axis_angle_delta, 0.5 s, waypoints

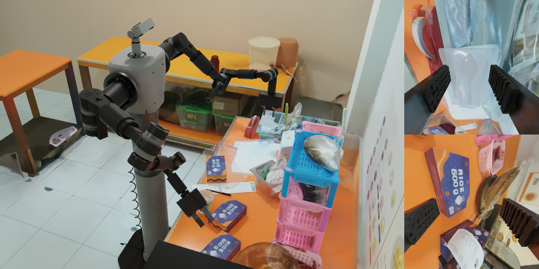R 511 -451 166, 74 -26 -61, 58 -21 79, 79. L 590 530 160, 0 0 -100, 100 0 0, 50. Camera 861 -1478 1359, -28 78 -56, 94 34 0

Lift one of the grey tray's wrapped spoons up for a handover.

right position: -0.1 0.0 -0.3; rotation: -0.94 0.33 0.10 0.4; gripper: 8.0
left position: -0.1 -0.2 -0.3; rotation: 0.01 -0.03 -1.00 0.4; gripper: 4.3
